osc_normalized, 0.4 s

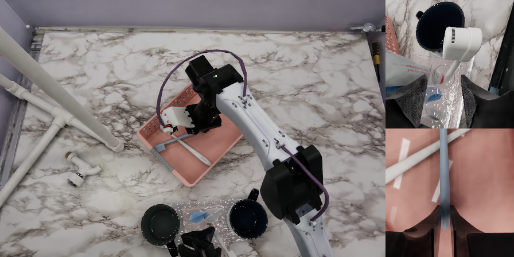R 415 -20 20, -17 35 -92, 91 41 -2, 12. L 114 -50 110, 47 -78 -42, -87 -34 -36, 46. Camera 148 0 756, 34 1 -94, 2 -100 0

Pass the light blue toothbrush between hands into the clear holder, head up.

[0.036, 0.042, 0.194, 0.170, -0.061, -0.159, 1.00, -0.058, 0.136, 0.057, 0.023, 0.184, 0.068, -0.08]
